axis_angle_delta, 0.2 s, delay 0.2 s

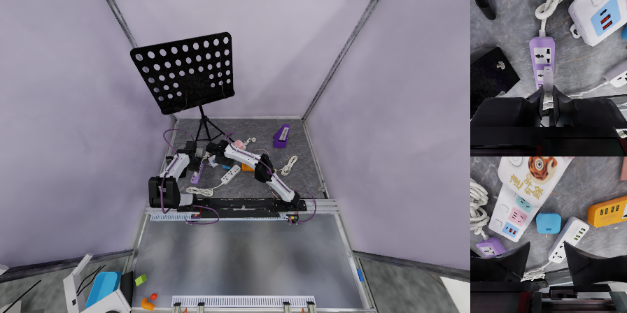R 269 109 75, 32 -11 -94, -33 -95 0, 79. L 219 298 75, 19 -2 -98, -18 -98 -1, 16. Camera -151 35 941, 48 0 -88, 0 -100 -1

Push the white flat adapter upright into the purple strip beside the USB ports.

right position: 0.4 0.4 -0.4; rotation: 0.21 -0.09 0.97 3.9; gripper: 7.9
left position: 0.0 0.0 0.0; rotation: -0.05 -1.00 0.01 0.2; gripper: 0.5
